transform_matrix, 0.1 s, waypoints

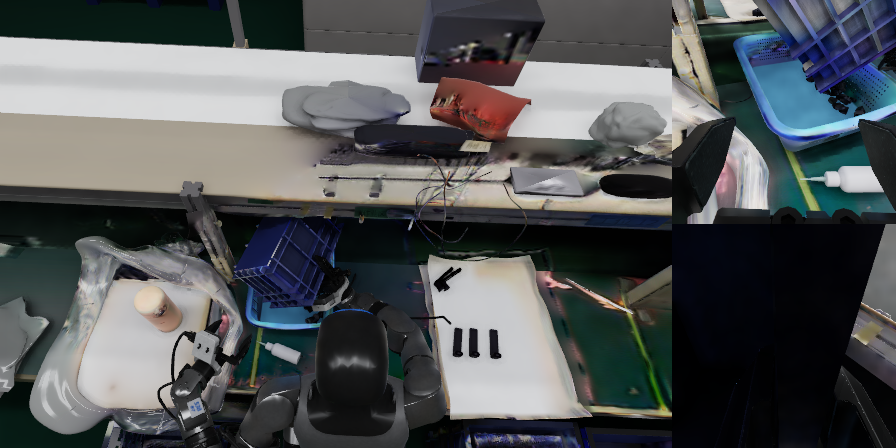R 323 87 219, 35 58 74, -17 -73 66, 16. L 161 270 151, 88 -39 -28, -38 -92 6, 81. Camera -121 44 1081, 54 0 -84, 3 -100 3
right matrix: -0.922 -0.173 0.346 0.323 0.355 -0.732 0.581 0.087 0.153 0.659 0.736 0.219; gripper: 0.016
left matrix: 0.282 -0.385 0.879 0.161 -0.052 -0.921 -0.387 0.270 0.958 0.063 -0.279 0.151; gripper: 0.081

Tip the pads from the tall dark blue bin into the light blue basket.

right matrix: -0.924 -0.169 0.344 0.323 0.352 -0.729 0.587 0.089 0.152 0.664 0.732 0.220; gripper: 0.000
left matrix: 0.279 -0.386 0.879 0.162 -0.048 -0.920 -0.389 0.270 0.959 0.067 -0.275 0.150; gripper: 0.082
